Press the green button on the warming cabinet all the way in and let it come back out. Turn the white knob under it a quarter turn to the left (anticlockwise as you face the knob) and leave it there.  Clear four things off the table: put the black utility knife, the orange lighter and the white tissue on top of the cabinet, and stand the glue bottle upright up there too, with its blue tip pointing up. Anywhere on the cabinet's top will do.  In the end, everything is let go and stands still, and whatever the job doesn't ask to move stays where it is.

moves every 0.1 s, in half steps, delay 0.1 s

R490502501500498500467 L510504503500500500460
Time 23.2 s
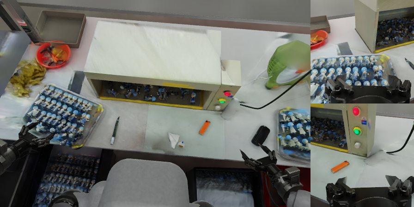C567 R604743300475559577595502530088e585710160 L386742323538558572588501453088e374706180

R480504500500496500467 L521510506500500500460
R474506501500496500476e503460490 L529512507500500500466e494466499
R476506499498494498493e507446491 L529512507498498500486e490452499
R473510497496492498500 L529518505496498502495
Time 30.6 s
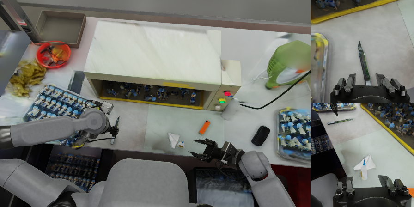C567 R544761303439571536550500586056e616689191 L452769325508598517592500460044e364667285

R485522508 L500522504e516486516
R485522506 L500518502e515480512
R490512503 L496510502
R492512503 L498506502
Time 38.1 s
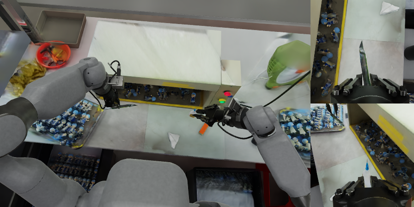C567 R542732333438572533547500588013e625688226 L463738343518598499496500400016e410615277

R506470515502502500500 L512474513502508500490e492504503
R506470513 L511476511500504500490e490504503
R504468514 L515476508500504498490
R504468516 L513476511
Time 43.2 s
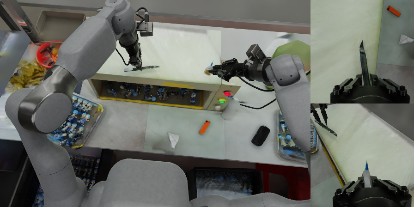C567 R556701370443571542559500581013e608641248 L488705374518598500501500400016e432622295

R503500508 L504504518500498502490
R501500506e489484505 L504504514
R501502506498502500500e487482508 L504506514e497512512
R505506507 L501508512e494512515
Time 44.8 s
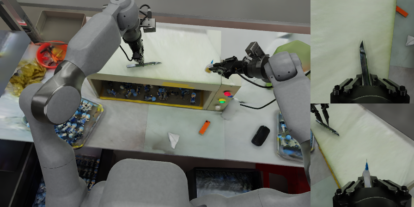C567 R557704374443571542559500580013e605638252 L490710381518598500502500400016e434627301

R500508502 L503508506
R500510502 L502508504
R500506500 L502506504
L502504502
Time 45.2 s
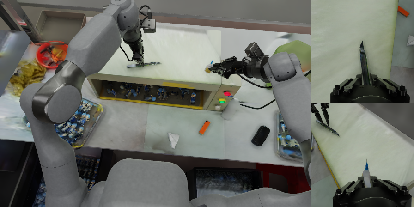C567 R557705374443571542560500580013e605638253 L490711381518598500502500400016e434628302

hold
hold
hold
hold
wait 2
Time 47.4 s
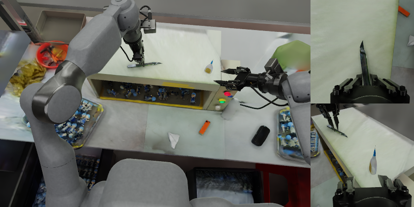C567 R565700361438562548561500580054e615649234 L490711381518598501502500400016e434628302

R499512474507502509500
R499512472507502509500
R501510472507502507500
R499508474507502507500
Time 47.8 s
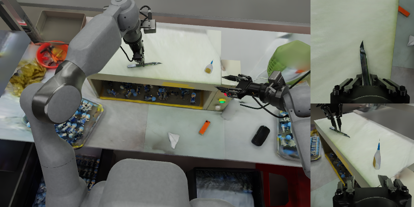C567 R566703356435556552562500578054e619660226 L490711381518598501502500400016e434628302

R497510476507504507500
R495514476505506506500e501526460
R493514477505506506500e491490459
R497514476505506506500
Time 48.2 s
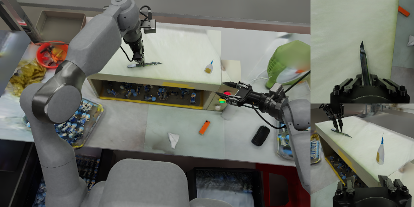C567 R566706351434550556565500576054e621669218 L490711381518598501502500400016e434628302

R497518476505506506500
R499518476504506504500
R498520478502508504500
R496524480502510502500
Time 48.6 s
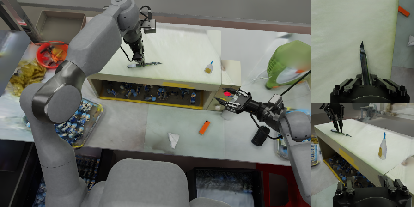C567 R566709347435546561569500573054e618663211 L490711381518598501502500400016e434628302

R494526481502510502500
R494524481500510502500
R494524481500508502500
R496524484500510500500
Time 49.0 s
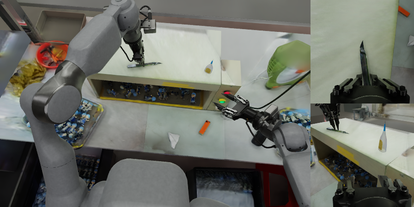C567 R566714343440544566574500567054e615657205 L490711381518598501502500400016e434628302

R499528490498512500500
R497528490498512500500
R499528490500512500500
R499526490500510498500
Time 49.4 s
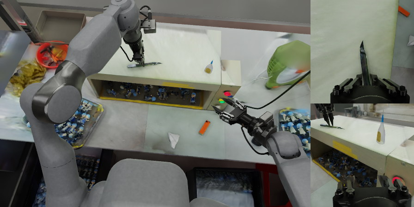C567 R566719341446545571580500561054e613654203 L490711381518598501502500400016e434628302

R501528492498512498500
R504526496498512498500
R504528496496512500500
R506528495496512500500
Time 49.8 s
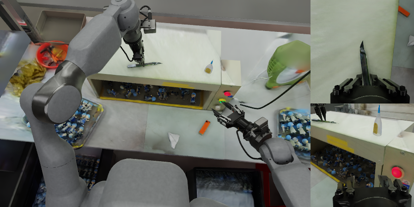C567 R568725340453546575585500553054e611652202 L490711381518598501502500400016e434628302

R506528495496512498500
R506528495498512498500
R506528497498510498500
R508528499496510498500
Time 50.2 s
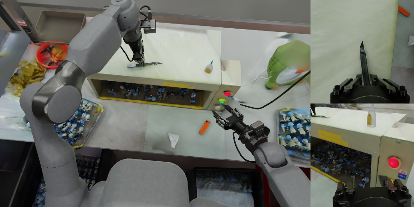C567 R570731340460548578589500546054e611652202 L490711381518598501502500400016e434628302

R508526503496510498500
R506526501496508500500
R506524499498508500500e504496514
R506522501498508500500e501496512
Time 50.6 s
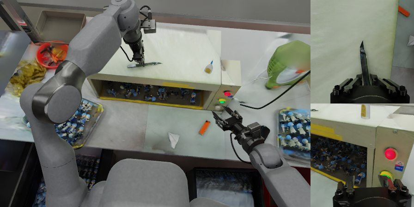C567 R572736341466550580592500539054e612652203 L490711381518598501502500400016e434628302

R504520500496506498500
R502510502
R502508504500502500500
R505510506500504500500
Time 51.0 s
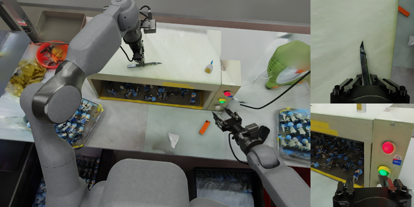C567 R573739341469552580593500536054e612652205 L490711381518598501502500400016e434628302

R507512505
R504512504498504500500
R506510503
R504508504500504500500
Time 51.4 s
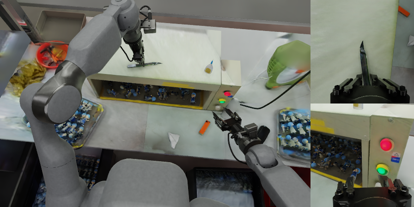C567 R574741342471552580594500534054e614654206 L490711381518598501502500400016e434628302

R505508506
R500508502
R502506504
R505506506
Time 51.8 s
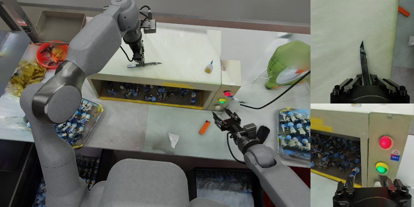C567 R574743342472552581595500532054e614655207 L490711381518598501502500400016e434628302

R505506507
R505504507500502498500
R505504507
R503504508
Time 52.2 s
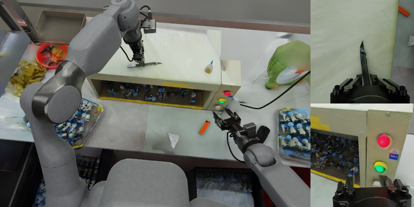C567 R575744343473552581595500532054e615656208 L490711381518598501502500400016e434628302

R503504506
R505504506
R503502506
R503502506
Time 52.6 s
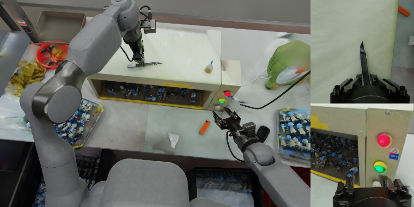C567 R575745344473552581595500532054e616657209 L490711381518598501502500400016e434628302

hold
hold
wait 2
R503498506500500500491
R503498510498500500491
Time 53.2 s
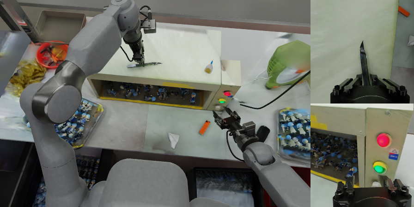C567 R575745345473552581595500532054e616658210 L490711381518598501502500400016e434628302

R501496512498500500494
R501496512
R501498510
R501498506
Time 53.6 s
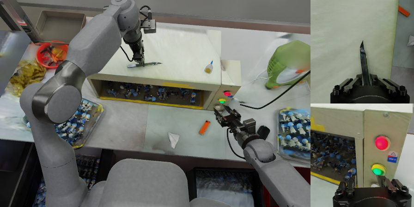C567 R576745347473553580595500532047e617660210 L490711381518598501502500400016e434628302

R501498506
R501498508
R501498510
R501498508
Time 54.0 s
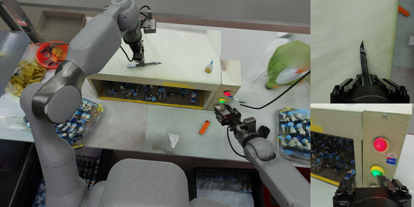C567 R576744349473553580595500532047e618661211 L490711381518598501502500400016e434628302

R501500508
R501500508
R501498508
R501496510
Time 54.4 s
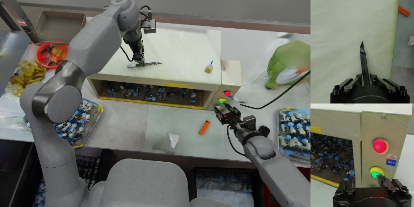C567 R576745350473553580595500532047e619663212 L490711381518598501502500400016e434628302

R501496510
R501496510
R503496508
R505494507
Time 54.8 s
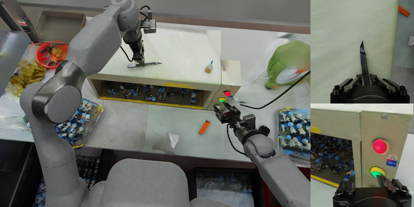C567 R576745351473554580595501532046e619664212 L490711381518598501502500400016e434628302

R505492507
R505492507
R505492507
R505492507
R505492507
R505492507
R505492507
R505492507
R505492507
R505492507
R505492507
R504496496
R502498484
R501504476500502502500
R500514478500508516500
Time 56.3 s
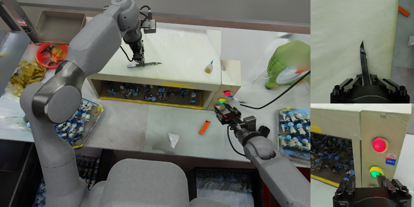C567 R577745349473553581595500531046e618662212 L490711381518598501502500400016e434628302

R500520478501514528500
R502526482500518532500
R503526488500520532500
R499526492504520534500
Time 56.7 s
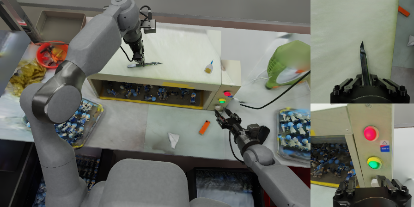C567 R578749346473546585596521519046e618662211 L490711381518598501502500400016e434628302

R499526492504520534500
R501528494504520534500
R504526498506522534500
R506528499508522531500
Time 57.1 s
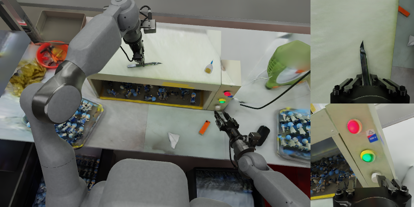C567 R578753345476537590591541507046e620666213 L490711381518598501502500400016e434628302

R504526502507520529500
R502518500504512518500
R502514504504512514500
R505512507506514517500
